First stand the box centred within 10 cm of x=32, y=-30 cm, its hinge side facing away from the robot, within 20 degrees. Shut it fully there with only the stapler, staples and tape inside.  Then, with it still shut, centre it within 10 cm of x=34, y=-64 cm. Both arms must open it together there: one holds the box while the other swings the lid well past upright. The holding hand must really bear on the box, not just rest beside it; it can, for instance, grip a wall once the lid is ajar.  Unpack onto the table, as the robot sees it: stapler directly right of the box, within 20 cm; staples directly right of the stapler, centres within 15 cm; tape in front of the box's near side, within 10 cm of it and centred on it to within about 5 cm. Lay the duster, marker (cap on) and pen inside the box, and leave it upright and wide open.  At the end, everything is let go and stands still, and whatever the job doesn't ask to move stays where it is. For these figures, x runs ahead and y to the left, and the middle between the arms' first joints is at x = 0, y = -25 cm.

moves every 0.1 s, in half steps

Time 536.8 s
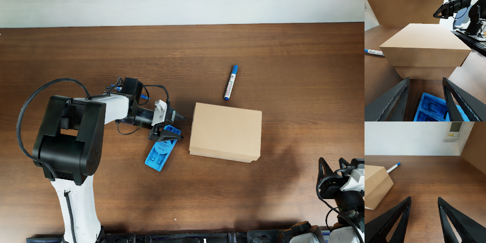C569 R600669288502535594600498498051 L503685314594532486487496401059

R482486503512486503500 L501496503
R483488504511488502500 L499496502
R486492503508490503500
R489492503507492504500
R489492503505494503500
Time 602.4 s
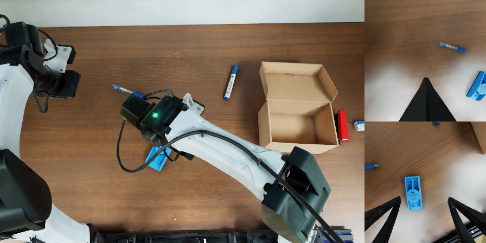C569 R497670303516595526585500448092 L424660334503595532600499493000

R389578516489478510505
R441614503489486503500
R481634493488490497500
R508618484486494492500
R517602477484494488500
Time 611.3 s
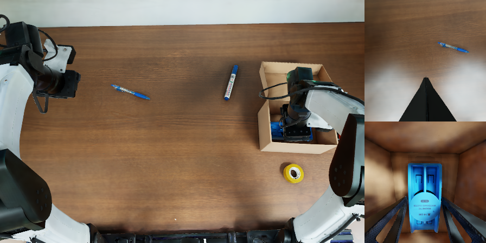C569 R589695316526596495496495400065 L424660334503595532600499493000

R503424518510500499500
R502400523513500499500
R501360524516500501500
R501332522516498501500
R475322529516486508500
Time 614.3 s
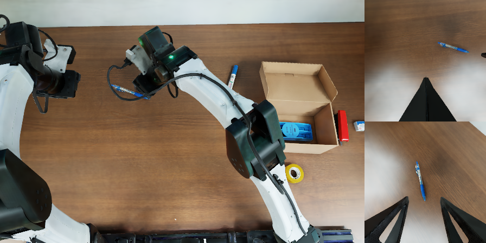C569 R468678349449582526553506585061 L424660334503595532600499493000

R391542512534444510500
R425578503517462506500
R461584495501478498500
R477572495492488495500
R487542501490494496500
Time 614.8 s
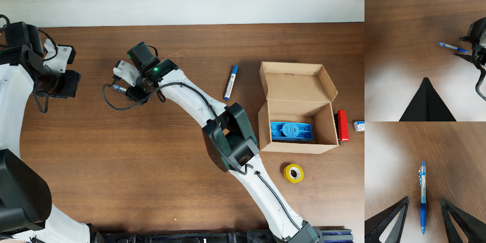C569 R459696350449583521538499593061 L424660334503595532600499493000

R491520511497496501500
R490502508
R493502500
R492502497
R492502497
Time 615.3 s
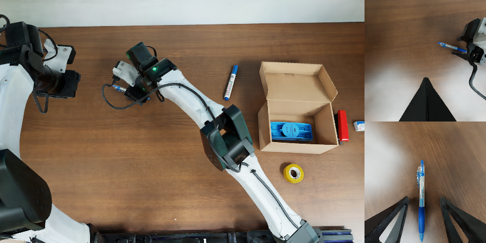C569 R458697351449583521537499593061 L424660334503595532600499493000

R492502497
R492502497
R495502497
R496502495
R499502494
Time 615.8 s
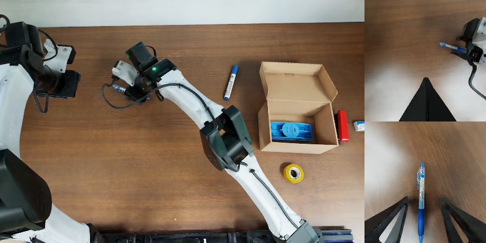C569 R457697352448583521536499593061 L424660334503595532600499493000

R499502494
R500502496
hold
hold
hold
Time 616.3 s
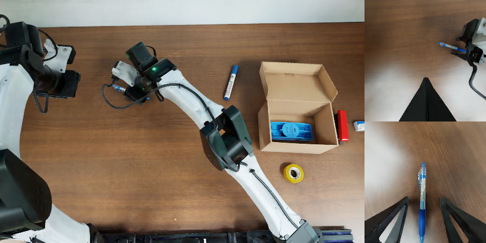C569 R457697351447582520536500593061 L424660334503595532600499493000

R502508497497502498460
R506514494498502496460
R504514498498502496460
R507514500500502496478
R508514503500504496491
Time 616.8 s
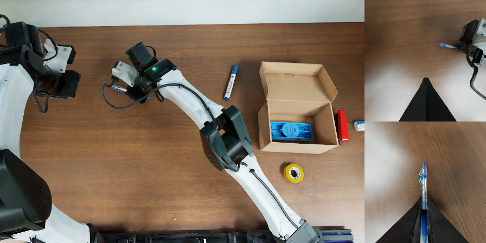C569 R457697350447582519535501594009 L424660334503595532600499493000

R509514501500504496491
R508514503500504496491
R509514501499504494491
R514486504500510500491
R519458507501518503491
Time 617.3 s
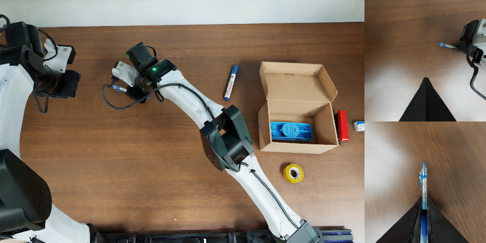C569 R457697350446582519535501594009 L424660334503595532600499493000

R561428496488540500491
R602400491477560495491
R625382493474576493491
R628370499476586492491
R620370497480588495491
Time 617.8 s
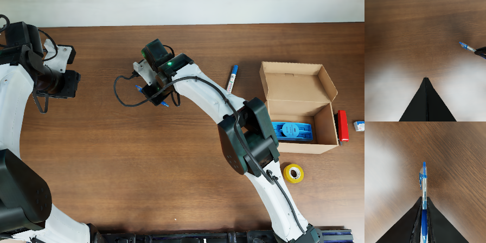C569 R478690344464592517567512573009 L424660334503595532600499493000

R615376489483590494491
R616384485485590493491
R618388484489592491491
R622390486495594490491
R622390486499594490491
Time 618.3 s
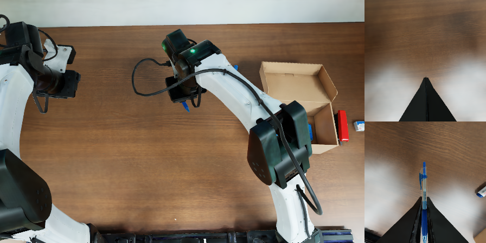C569 R502677336486598514596510527009 L424660334503595532600499493000

R623392485505594489491
R624394483508594486491
R625396481512596484491
R628398481515596483491
R628400481522596483491
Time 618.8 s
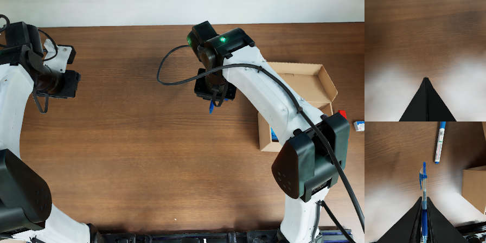C569 R525664330508599511596495472009 L424660334503595532600499493000

R630402480525594483491
R631402476529592480491
R632404474533592478491
R633406472536590476491
R634408470539590475491
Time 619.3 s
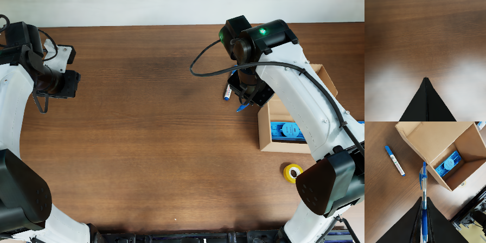C569 R547653324527596509570487430009 L424660334503595532600499493000

R634408470545588474491
R633408468549586471491
R633408465551584471491
R634408463554582470491
R634428466554578470491
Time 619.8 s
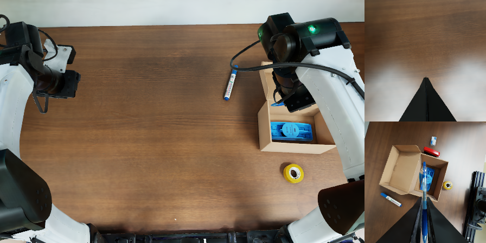C569 R574640317549587507519497402009 L424660334503595532600499493000

R632448467551574471491
R593526480529550480491
R553592495506528490491
R524626496488510497491
R513630499481504500491
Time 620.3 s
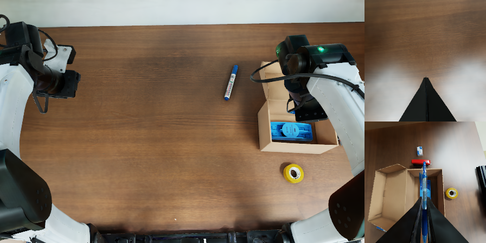C569 R587656315557582499494502400009 L424660334503595532600499493000

R508590503486500500491
R502550508492498497491
R503510511
R504496509
R503490507505498496491
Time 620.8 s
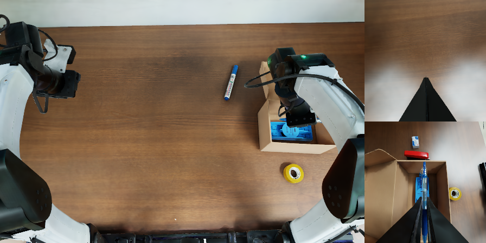C569 R587667315556583492494495400009 L424660334503595532600499493000

R503490507505498496491
R504490505
R505490503
R505490503
R503490502
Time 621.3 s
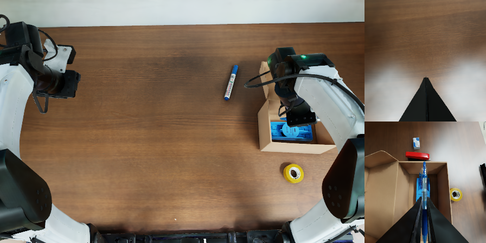C569 R588666315557582493494496400009 L424660334503595532600499493000

R502492501
R502494501
R502494501
R500494500
R500494500
R500494500
R500496500
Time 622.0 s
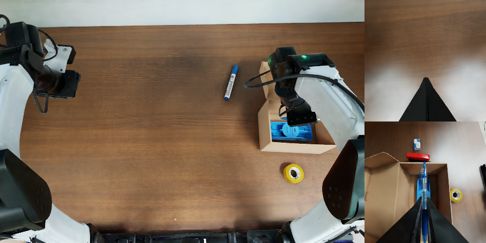C569 R588666315558582494495497400009 L424660334503595532600499493000

hold
hold
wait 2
R499518502
R499536502
R499574497
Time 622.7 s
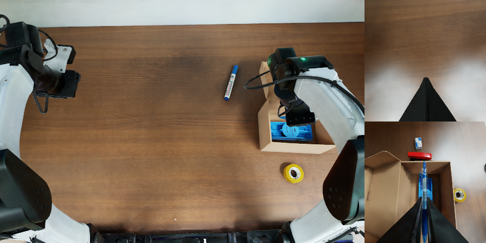C569 R588667317557582496495499400009 L424660334503595532600499493000

R501606494494500501491
R503612488490500501491
R502610482486500500491
R500584481486500500491
R502564482486500500491
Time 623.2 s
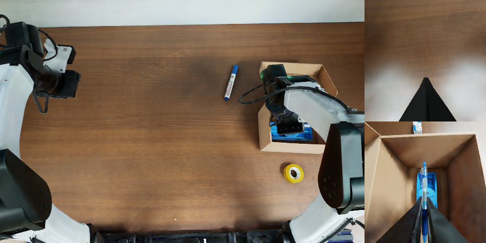C569 R588684317557582499495502400009 L424660334503595532600499493000

R501544487488500500491
R501534487488500500491
R501528487488500500491
R500528488490500501491
R500528488490500501491
R500528488490500501491
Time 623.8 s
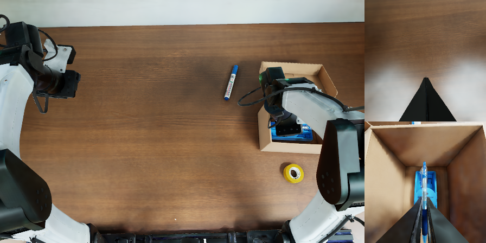C569 R588687316557582497495500400009 L424660334503595532600499493000

R500522488490500501491
R500512493
R499506497
hold
hold
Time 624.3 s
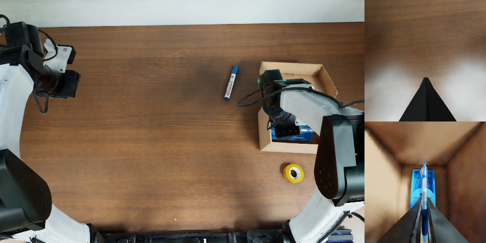C569 R588689315557582495496497400009 L424660334503595532600499493000

hold
hold
hold
R502498501502502501514
R501496503503500499514
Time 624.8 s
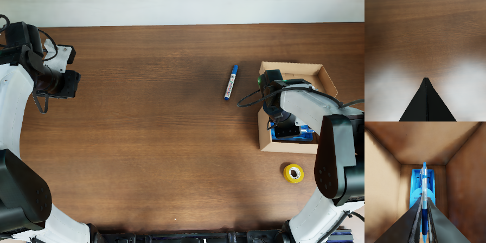C569 R588689315557582495495497400011 L424660334503595532600499493000

R499498502501500498511
R500498500
R499476509504500500500
R498452515509500501500
R498408515509500501500
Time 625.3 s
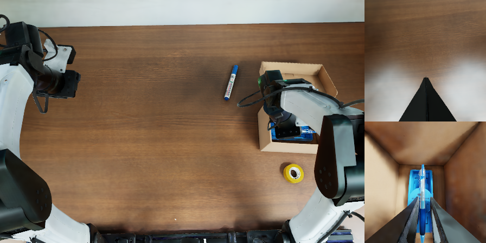C569 R588689314557582493495495400022 L424660334503595532600499493000

R497364520512500500500
R489328529516494505500
R482318533516486508500
R449358555504462519507
R419398577493440531507
